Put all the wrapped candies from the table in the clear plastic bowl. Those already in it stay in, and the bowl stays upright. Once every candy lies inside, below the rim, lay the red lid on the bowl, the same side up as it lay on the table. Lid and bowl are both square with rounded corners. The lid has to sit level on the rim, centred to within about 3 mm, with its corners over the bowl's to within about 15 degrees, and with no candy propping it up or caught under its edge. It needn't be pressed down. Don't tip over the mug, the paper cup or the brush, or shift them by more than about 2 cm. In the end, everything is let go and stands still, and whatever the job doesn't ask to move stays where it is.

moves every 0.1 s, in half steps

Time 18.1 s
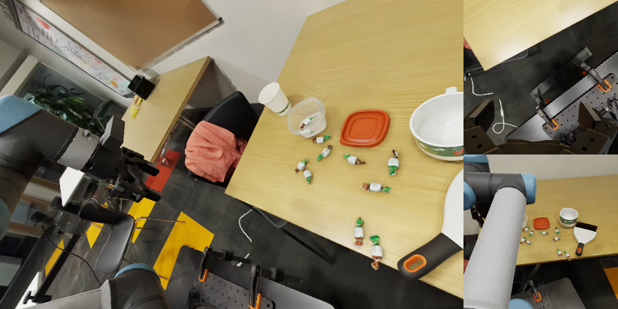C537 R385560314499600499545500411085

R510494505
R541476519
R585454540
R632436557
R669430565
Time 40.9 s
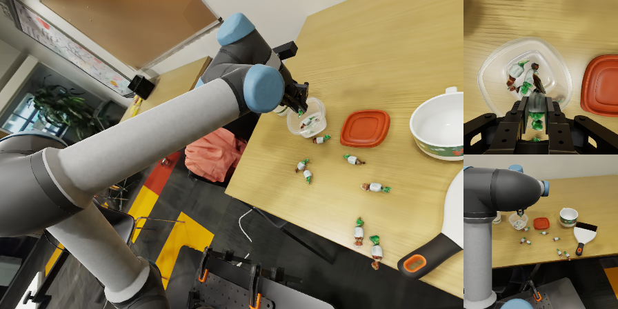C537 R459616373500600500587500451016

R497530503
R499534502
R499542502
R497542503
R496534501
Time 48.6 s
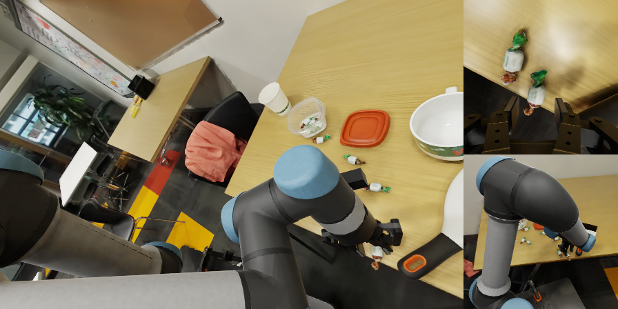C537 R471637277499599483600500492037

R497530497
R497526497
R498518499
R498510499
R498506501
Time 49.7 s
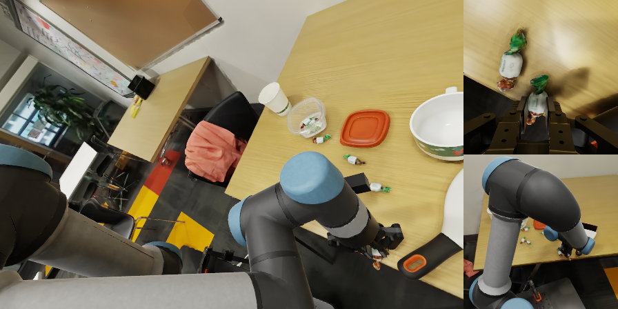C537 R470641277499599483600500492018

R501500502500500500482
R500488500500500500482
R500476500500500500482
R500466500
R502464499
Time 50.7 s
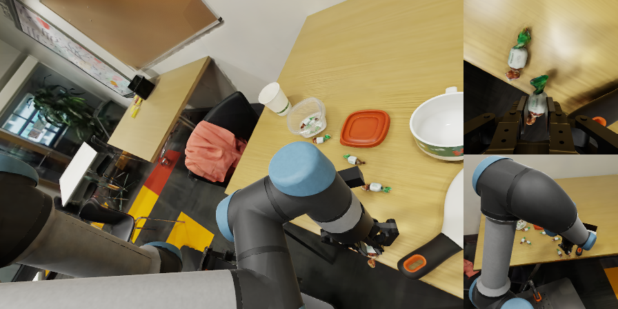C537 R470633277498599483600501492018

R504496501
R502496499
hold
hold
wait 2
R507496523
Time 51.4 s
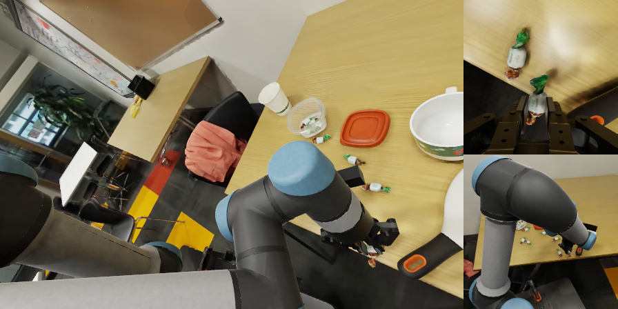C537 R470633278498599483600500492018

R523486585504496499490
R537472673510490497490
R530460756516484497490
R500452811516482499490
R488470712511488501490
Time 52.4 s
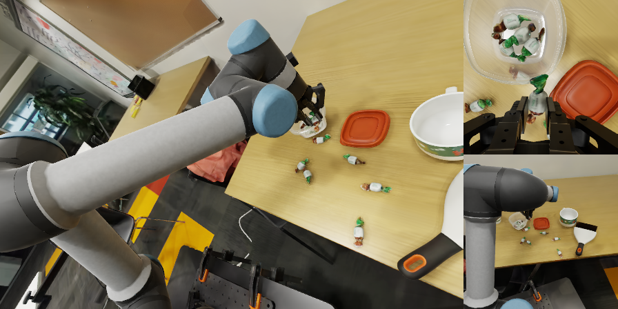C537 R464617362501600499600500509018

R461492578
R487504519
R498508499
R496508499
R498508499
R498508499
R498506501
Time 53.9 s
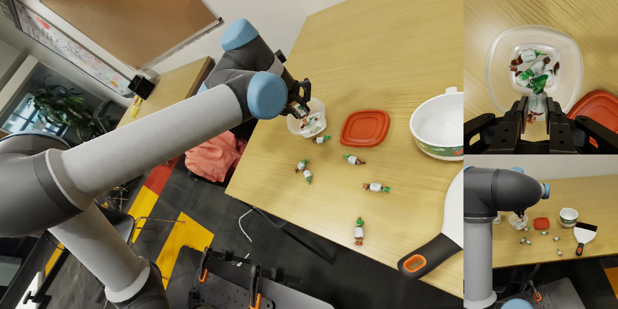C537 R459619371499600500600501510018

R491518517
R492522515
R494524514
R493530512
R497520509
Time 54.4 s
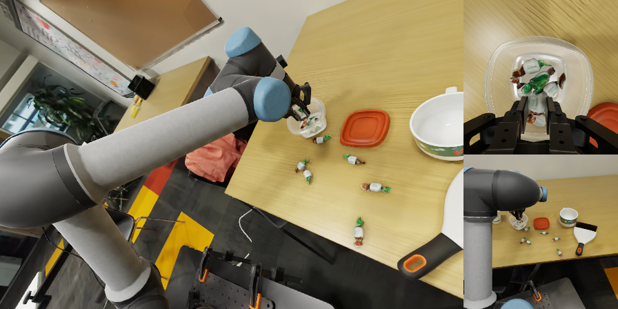C537 R457625374500600500600500510018

R497520505
R497524505
R497528505
R499520502
R498512501
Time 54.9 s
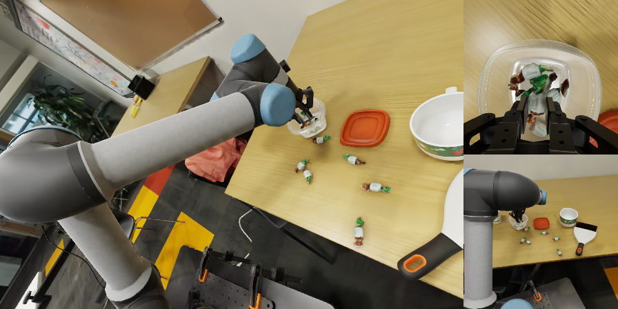C537 R457629375500600500600500510018

R498506501
R500504500
R500502500500500500514
R501500502500500500511
R500498500500500500511
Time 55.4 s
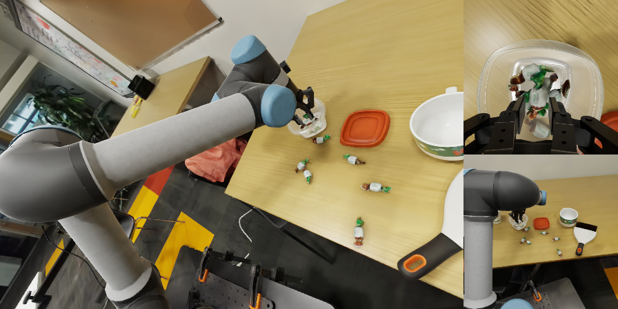C537 R456630375500600500600500510027

R500496500
R499484498
R499472498
R501468498
R501466496502500499516
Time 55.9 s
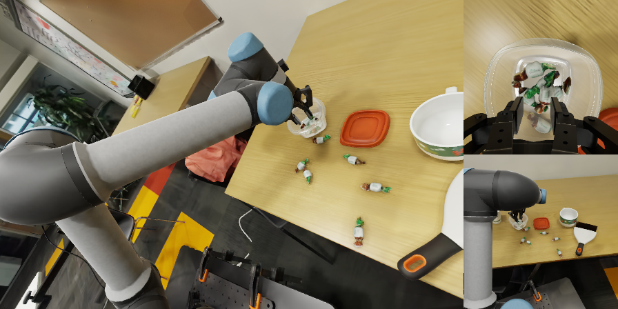C537 R456627374499600499600501510030

R502464493502500499516
R500464494502500499515
R499466490
R499464488
R498464486
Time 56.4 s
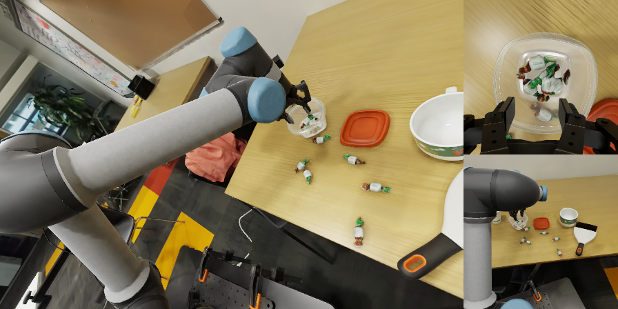C537 R455621372499600500600501510045

R497466484
R496466480
R496466478
R498474486
R500486494
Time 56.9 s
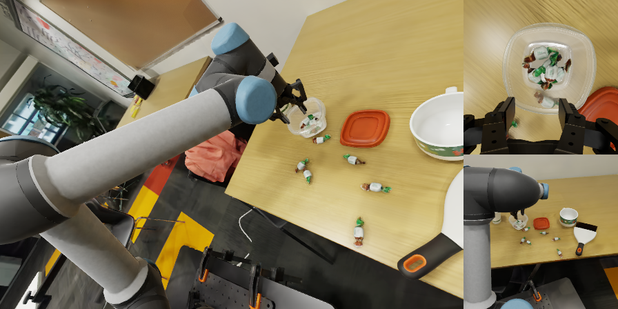C537 R454616369499600500600501510045

R501492498
R502492499
R502492499
R502492499
R502494499
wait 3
R500508485500498500500
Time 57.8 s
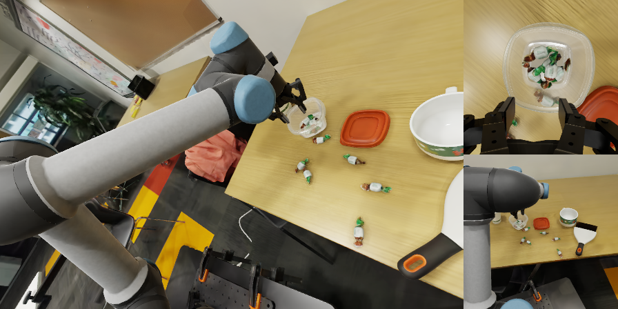C537 R454615368499600500600501510045

R492528446500492500500
R480556397500484500500
R465572360500478500500
R451574350500476500500
R448564365499480498500
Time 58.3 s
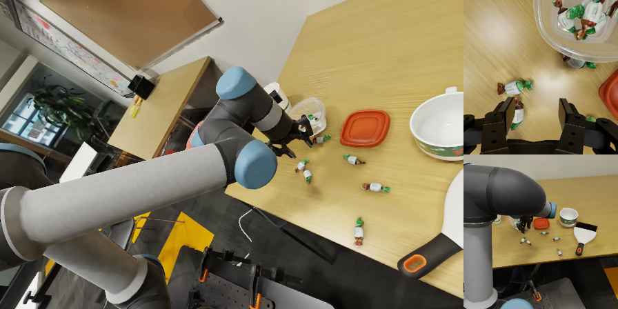C537 R448628343499600500597501523045

R458542408499486498500
R479520458500494500500
R495504489
hold
hold
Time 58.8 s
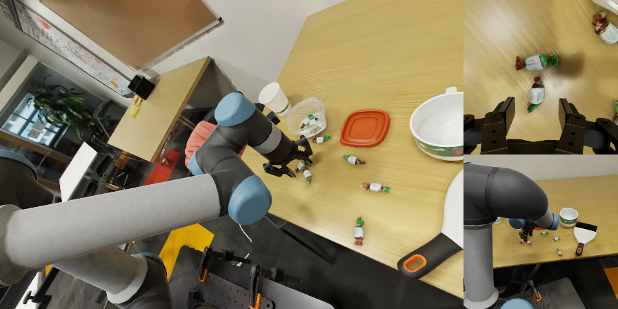C537 R444632335499600500596501527045

hold
R502514499500496500500
R504526499500492500500
R503528497500492500500
R501528498
R501530496
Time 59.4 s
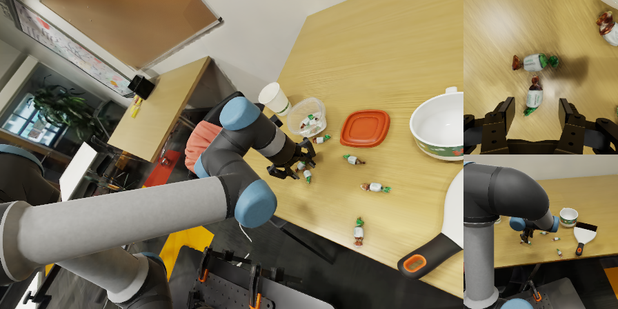C537 R445636335500600500595500531045

R501538496
R498536494
R498524499
R498512499
R498506501
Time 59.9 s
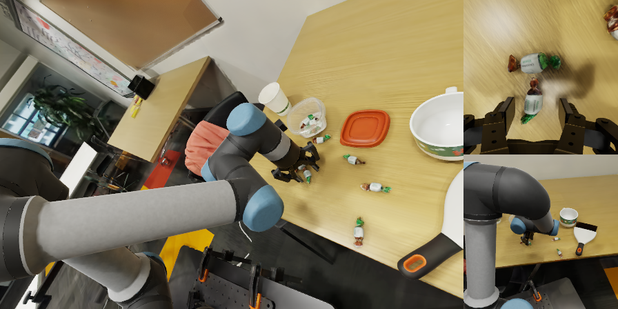C537 R445641334500600500595500531045

R498506501
R498506501500500500490
R498502501500500500490
R499502502500500500460
R499500502500500500464
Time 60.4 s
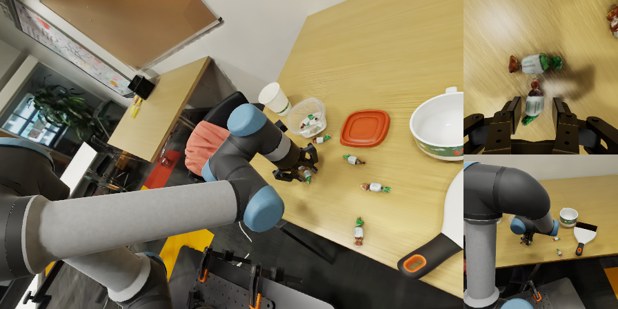C537 R445641335499600500595500531026

R501500502500500500467
R500498500500500500481
R500486500500500500482
R500474500500500500482
R500464500500500500482
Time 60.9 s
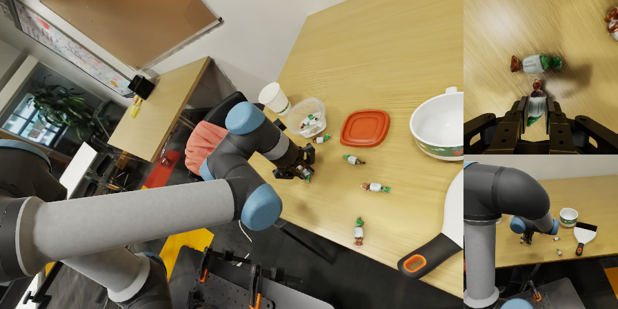C537 R444639335499600500595501531018

R501464502
R502472501
R502472501
R502470501
R502462501
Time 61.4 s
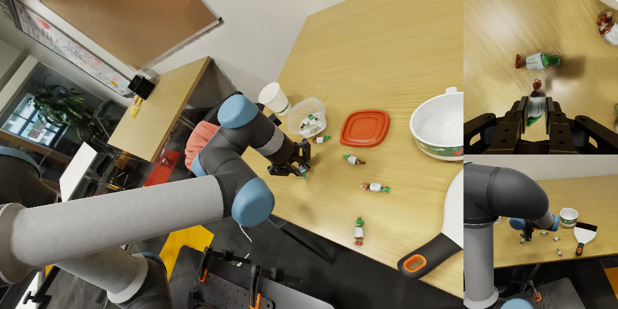C537 R444633335499600500595501531018

R502462501
R502470501
R502482501
R502492501
R502494501
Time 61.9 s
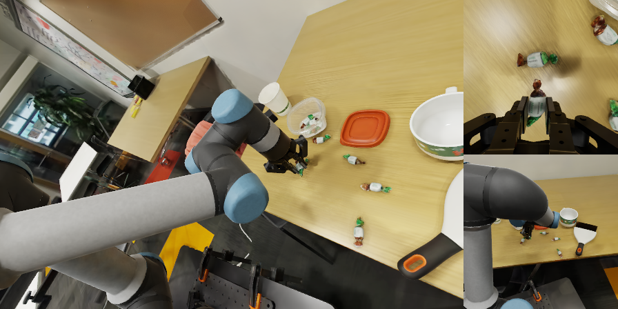C537 R444629335499600500595501531018

R502494501
R500496500
hold
hold
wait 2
R505496509500502500490
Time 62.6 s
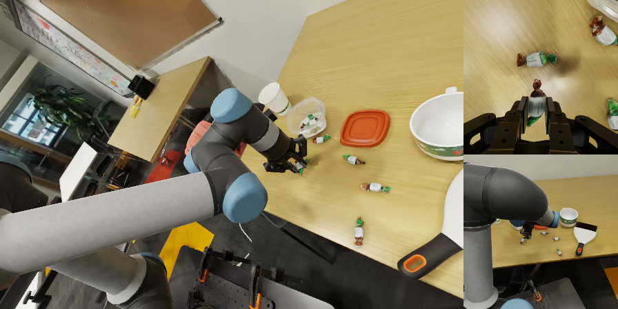C537 R445628335499600500595501531018

R521484536500508500490
R538470572500518500490
R550458606500526500490
R552450624500530500490
R547448630498530501490
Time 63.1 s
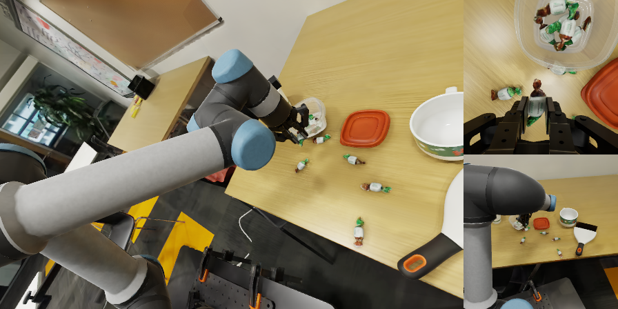C537 R454619354500600501599500515018

R534450621498528501490
R521460600498524501490
R511476564500516500490
R504494528499508502490
R500504506
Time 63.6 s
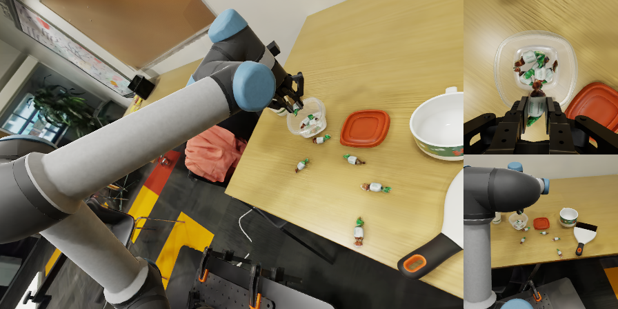C537 R458611371500600500600500501018

R498508501
R498508501
R500508500
R500506500
hold
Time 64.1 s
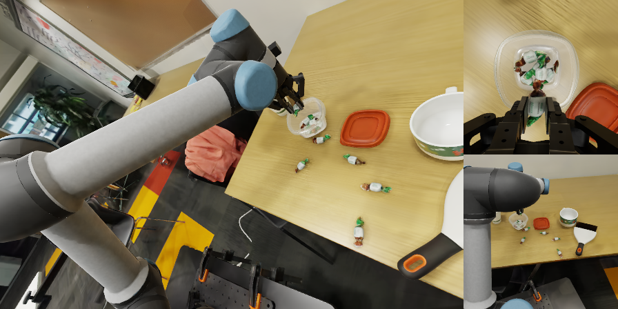C537 R458612371499600500600501501018

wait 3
R501504502
R499510504
R500520506
R500528508
R500528506
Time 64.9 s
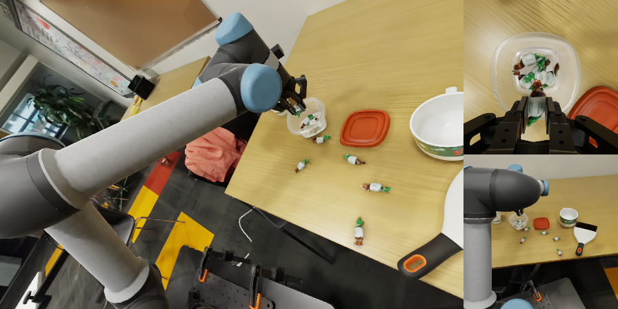C537 R458616372499600500600501501018

R499528504
R499530502
R499536502
R496532501
R496532501
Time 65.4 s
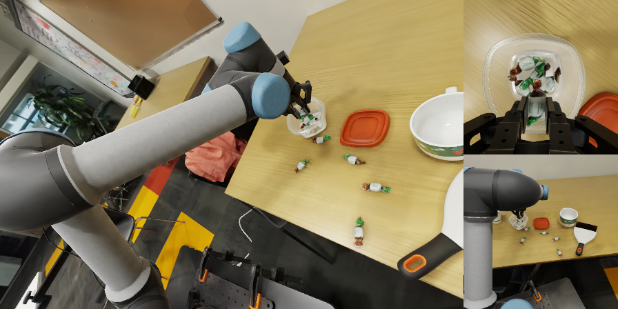C537 R458622373499600500600501501018

R498532501
R498536501
R498530501
R498520501
R498512501
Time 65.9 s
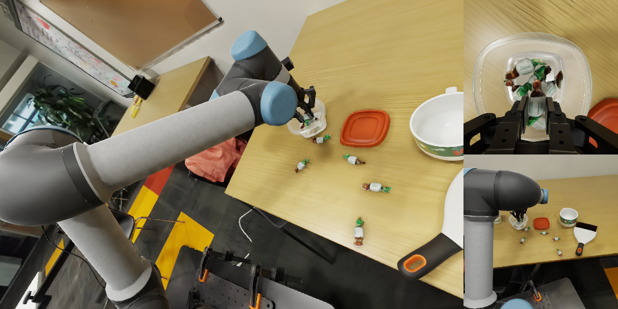C537 R458628373499600500600501501018

R498508499
R498506499
R498504501500500500514
R498502501500500500511
R498500501500500500511
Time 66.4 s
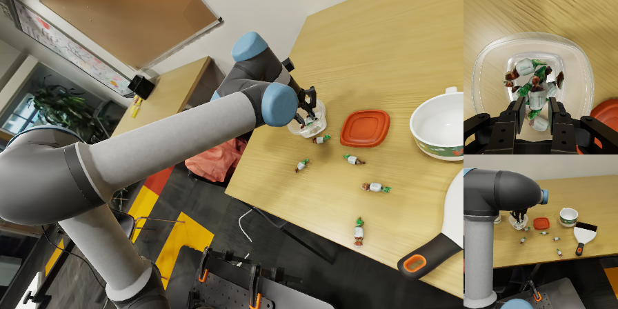C537 R458629373499600500600501501027

R498496501
R499488498
R499482496
R500472492501500498508
R501470489501500498508
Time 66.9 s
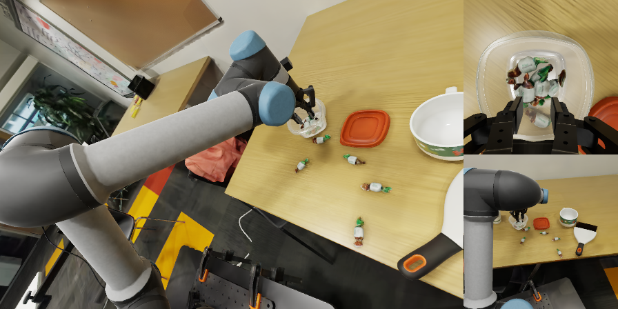C537 R458626372499600500600501501033

R504466484502500499508
R505466482
R504472484
R501472483
R503472480
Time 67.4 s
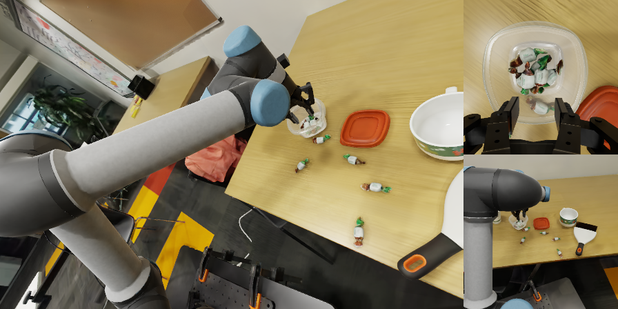C537 R458621369499600500600501501037

R503468476
R504478484
R502486493
R501492498
R501494498
R501494498
R502494499
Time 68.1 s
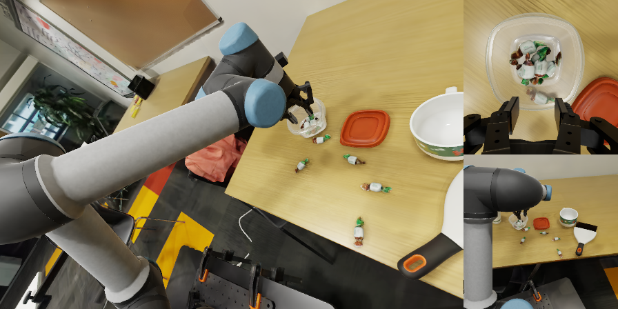C537 R458618367499600500600501501037

R500494500
R500496500
hold
hold
hold
R510504476500502500500
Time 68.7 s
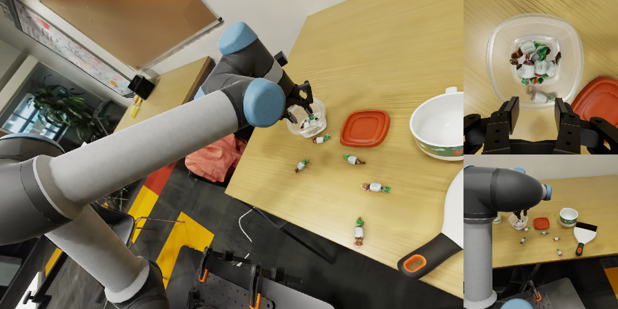C537 R458618367499600500600501501037

R536516416500508500500
R561530334500518500500
R567542263500526500500
R547548223499530498500
R516550218499530498500
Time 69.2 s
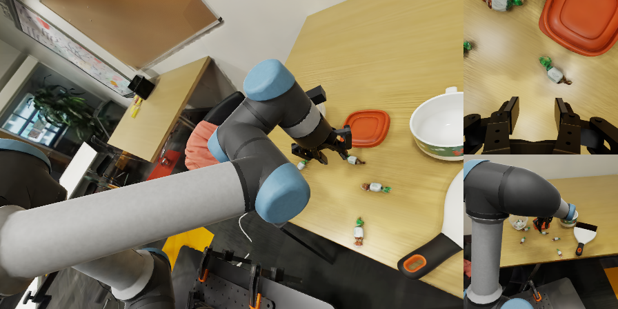C537 R469626323499600500599501485037

R487546245500530500500
R469538296500524500500
R470524371500516500500
R484510444500506500500
R497502488
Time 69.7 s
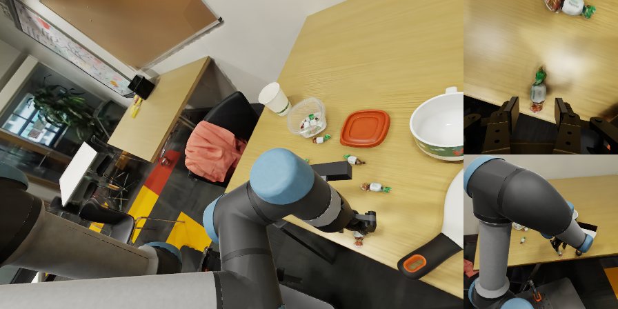C537 R464632288499600500596501471037

hold
hold
hold
R500512500500502500500
R500524500500504500500
R500526500
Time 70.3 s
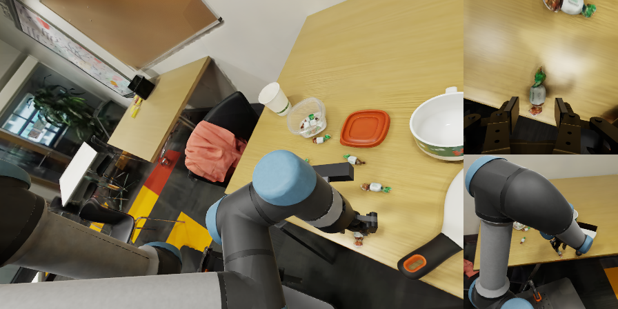C537 R465634288500600500595500470037

R500528500
R498528499
R497532497
R497530497
R497526497
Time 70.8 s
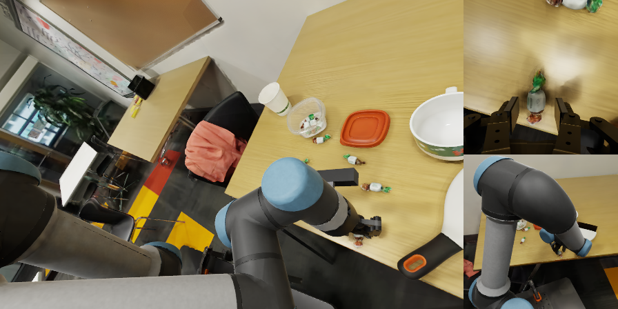C537 R465639288500600500595500469037

R498518499
R498510499
R498506501
R498504501
R498504501500500500490
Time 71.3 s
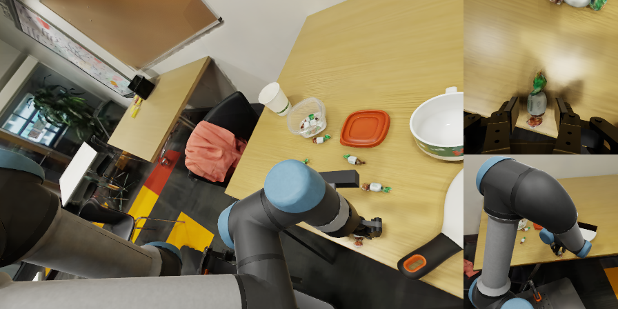C537 R464641288500600500595501469037

R500502500500500500490
R501502502500500500464
R501502502500500500472
R501500502500500500475
R500500500500500500482
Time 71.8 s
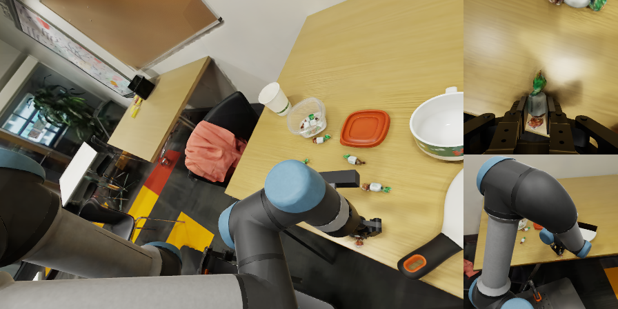C537 R465641288500600500595500469018

R498488501500500500482
R500476500500500500482
R500466500
R502464499
R502462501
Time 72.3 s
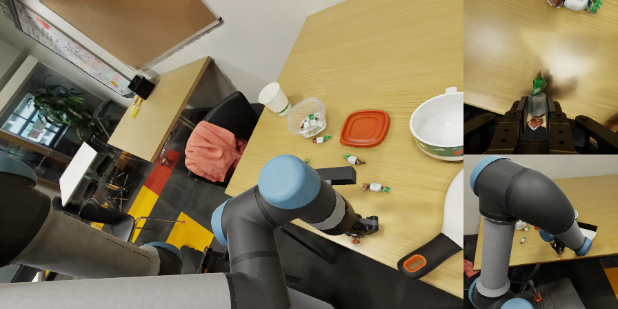C537 R464636288499600500595501469018

R502470501
R502482501
R502492499
R504494499
R504494501
R502494501
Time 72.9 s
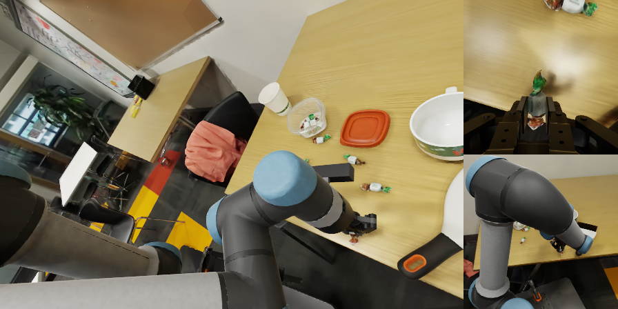C537 R464634288499600500595501469018

R502496499
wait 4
R502498508
R509494529500504500490
R515488558500510500490
R520484590500516500490
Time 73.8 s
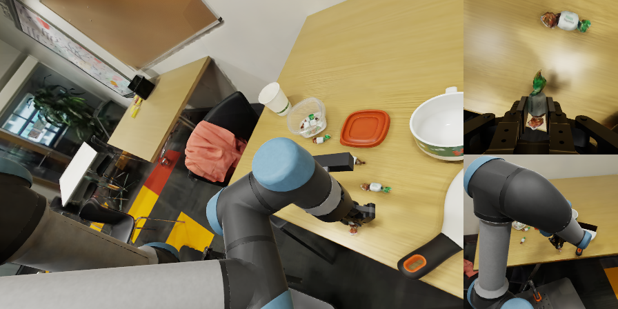C537 R466632295500600500594500466018

R521478619500518500490
R515476644500520500490
R507472663500522500490
R493470675501524502490
R481468681499526502490
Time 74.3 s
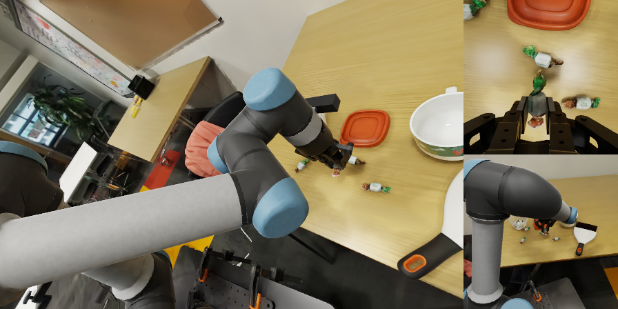C537 R468625329500600501587500451018

R467470677499524502490
R456472667498524501490
R449474651500520500490
R448478628500518500490
R456486597500512500490
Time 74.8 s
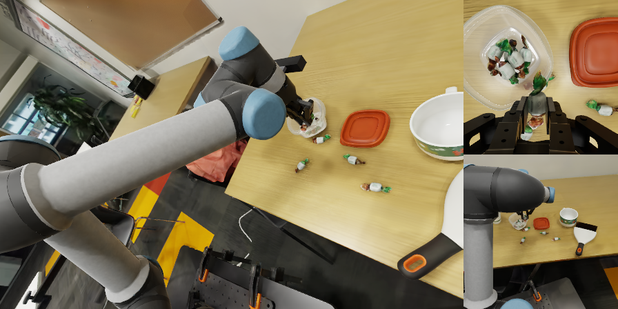C537 R458617363500600501578500437018

R470494561498508501490
R485502527
R496504507
R498506501
R500506500
R500506500
R500506500
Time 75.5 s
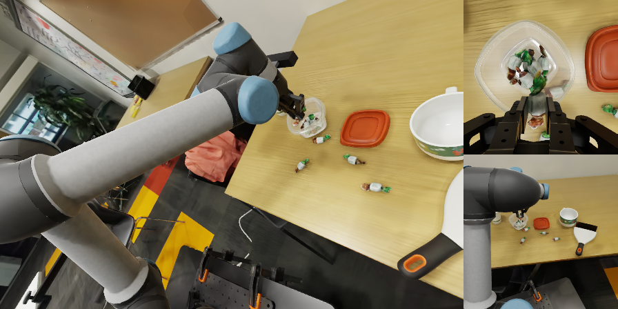C537 R456617369500600500576500435018

R500504500
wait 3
R504504505
R507506510
R511516516
R511522516
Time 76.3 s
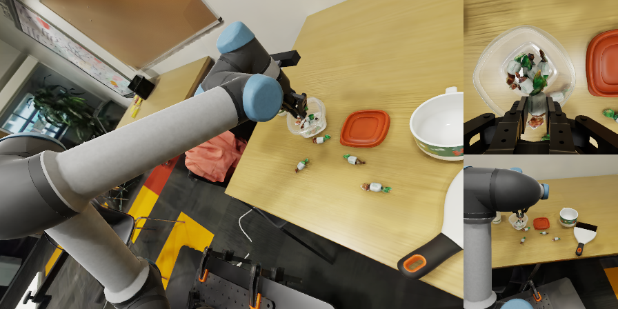C537 R457619371500600500576500435018

R507518510
R507518508
R507522508
R507528508
R504528507
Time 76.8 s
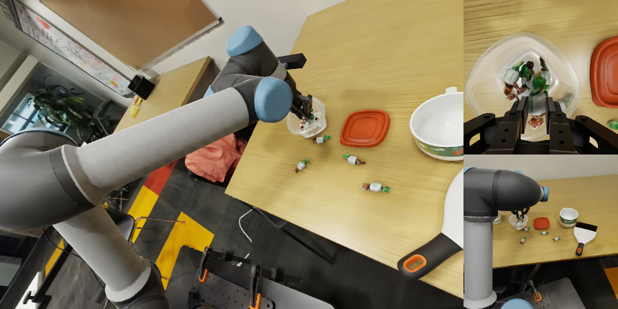C537 R458624372500600500576500435018

R504528505
R503526503
R502518499
R499512498
R499508498
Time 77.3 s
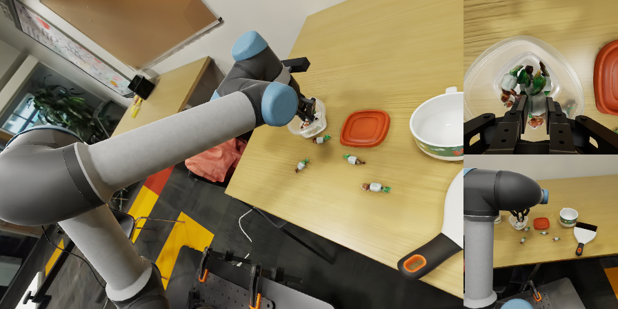C537 R459628373500600500576500435018

R500506500
R500502500500500500514
R500502500502500499511
R500498500502500499511
R500496500
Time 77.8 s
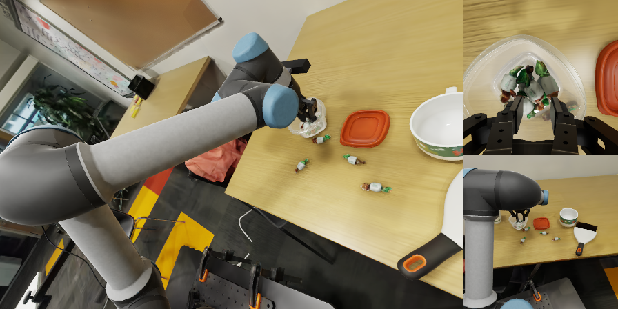C537 R459629373500600500576500435029

R499486498
R499478496
R496470493500500500509
R495468491500500500509
R492466488500500500508
